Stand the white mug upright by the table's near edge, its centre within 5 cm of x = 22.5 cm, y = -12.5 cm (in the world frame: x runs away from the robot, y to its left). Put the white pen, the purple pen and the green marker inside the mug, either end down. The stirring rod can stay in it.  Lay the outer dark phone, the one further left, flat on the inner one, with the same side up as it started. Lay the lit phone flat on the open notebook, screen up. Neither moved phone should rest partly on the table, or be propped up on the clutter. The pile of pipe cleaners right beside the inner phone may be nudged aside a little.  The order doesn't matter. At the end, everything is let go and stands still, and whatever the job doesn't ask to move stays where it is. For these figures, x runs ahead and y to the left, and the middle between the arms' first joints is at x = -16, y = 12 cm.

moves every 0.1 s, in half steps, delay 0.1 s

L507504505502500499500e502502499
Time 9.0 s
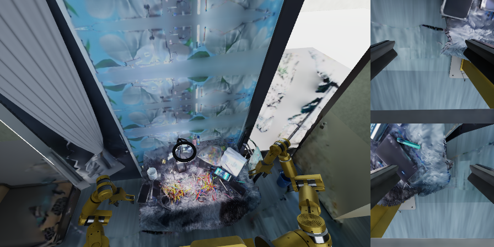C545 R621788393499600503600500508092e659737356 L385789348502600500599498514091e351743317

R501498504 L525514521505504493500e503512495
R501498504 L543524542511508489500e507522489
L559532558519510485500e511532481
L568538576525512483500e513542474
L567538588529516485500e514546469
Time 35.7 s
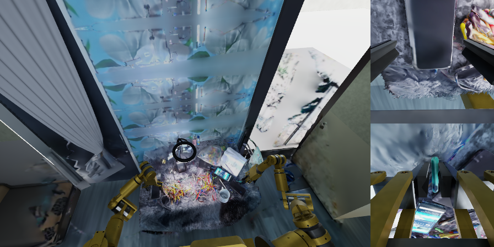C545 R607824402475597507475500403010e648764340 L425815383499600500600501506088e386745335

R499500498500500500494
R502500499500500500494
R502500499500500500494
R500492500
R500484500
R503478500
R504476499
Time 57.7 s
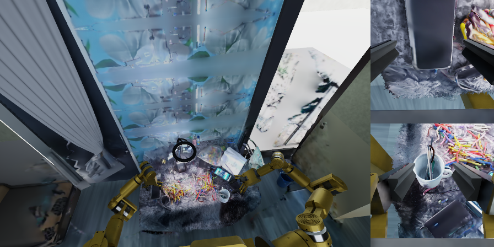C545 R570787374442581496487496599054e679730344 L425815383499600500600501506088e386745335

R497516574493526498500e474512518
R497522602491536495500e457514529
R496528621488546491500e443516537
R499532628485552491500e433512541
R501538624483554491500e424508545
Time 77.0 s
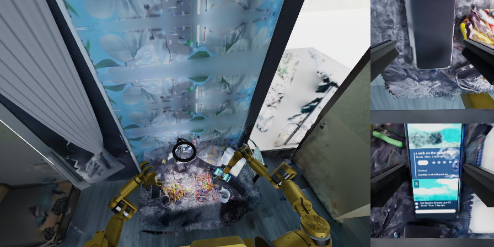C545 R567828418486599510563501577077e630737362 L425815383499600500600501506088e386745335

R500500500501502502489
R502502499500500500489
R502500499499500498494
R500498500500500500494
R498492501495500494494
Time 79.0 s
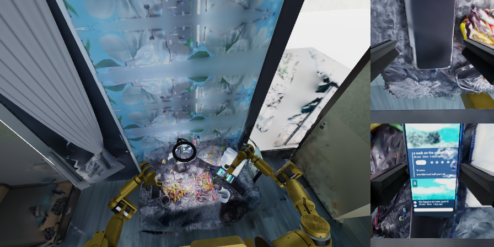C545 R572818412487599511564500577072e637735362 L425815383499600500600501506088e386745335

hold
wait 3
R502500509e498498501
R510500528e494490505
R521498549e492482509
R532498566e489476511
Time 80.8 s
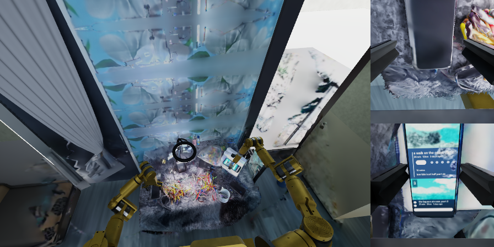C545 R589819437486599510565501576072e632724367 L425815383499600500600501506088e386745335

hold
R500506500
R500514500
R500520500
R500522500
R499520498
R500518497
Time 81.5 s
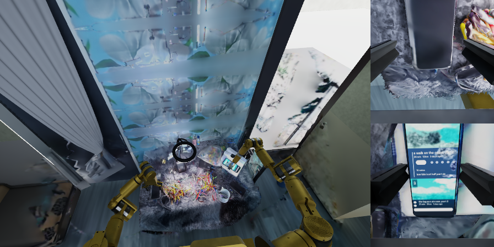C545 R589822438486598511564501576072e631724367 L425815383499600500600501506088e386745335

R500514497
R499512498
R500506500500500500514
R499502498500500500512
R500500500500500500509
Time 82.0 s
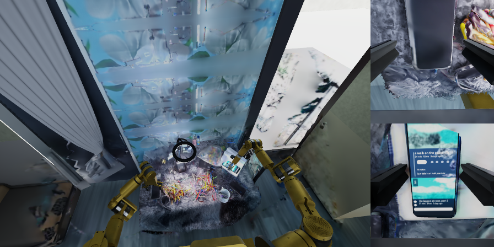C545 R589825438486598510564501576078e630726367 L425815383499600500600501506088e386745335

hold
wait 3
R500492500
R500484500
R500480500
R501478502
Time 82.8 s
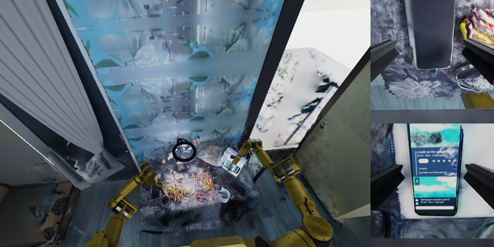C545 R589824437486599510564501577084e631725367 L425815383499600500600501506088e386745335

R501476502
R500476503
R501476502
R500476500
R501478502
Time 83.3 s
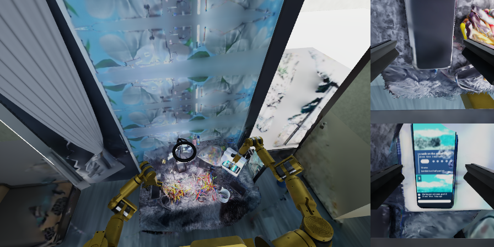C545 R589818437486599510564501577084e632723367 L425815383499600500600501506088e386745335

R501480502
R500488500
R500496503
hold
hold
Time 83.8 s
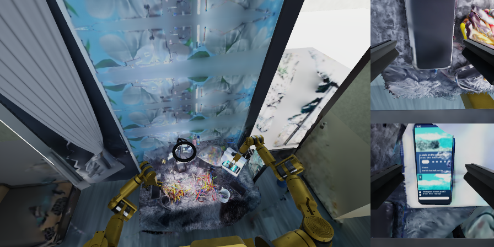C545 R589815437486599510564501576084e633722367 L425815383499600500600501506088e386745335

hold
hold
hold
hold
hold
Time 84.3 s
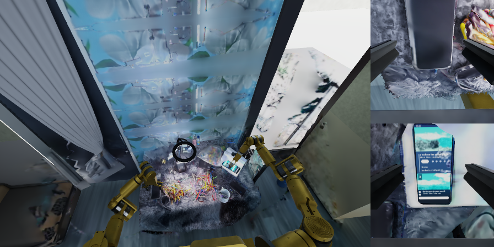C545 R589815437486599510564501576084e633722367 L425815383499600500600501506088e386745335

hold
hold
hold
hold
hold
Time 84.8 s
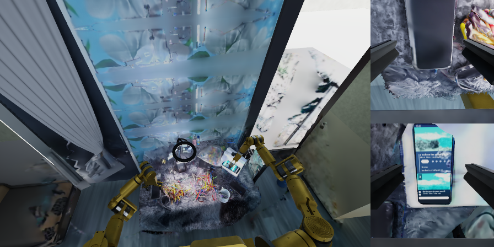C545 R589815437486599510564501576084e633722367 L425815383499600500600501506088e386745335

hold
hold
hold
hold
hold
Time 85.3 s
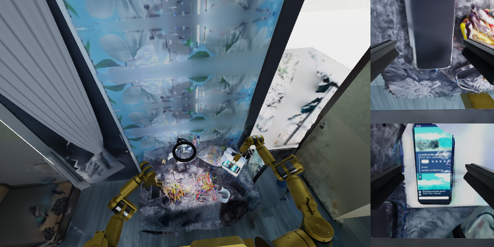C545 R589815437486599510564501576084e633722367 L425815383499600500600501506088e386745335

done
